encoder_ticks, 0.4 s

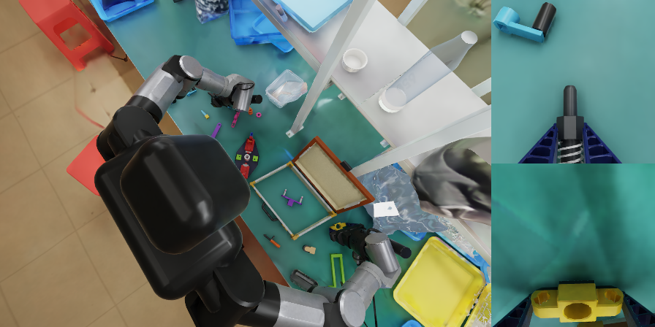R joints -50 -57 57 -47 -102 59 8, 415 -375 15, 7 20 -98, -94 33 0, 72. L joints -59 48 -85 -63 57 86 -61, 328 454 17, -20 67 -71, 96 29 0, 22. Camera 118 -109 1044, 13 19 -97, 81 -58 0
1480,1394,2692,1515,890,2724,2142,72,1372,2593,1080,1327,2695,3024,1357,22

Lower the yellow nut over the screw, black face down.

1481,1394,2692,1518,890,2724,2142,31,1372,2593,1080,1327,2695,3024,1357,0
